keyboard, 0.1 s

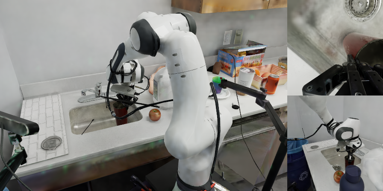R -106 678 1054, -10 99 3, -93 -10 34, 5. Camera 675, 0 49 87, 100 1 0

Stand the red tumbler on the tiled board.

> w1 x5
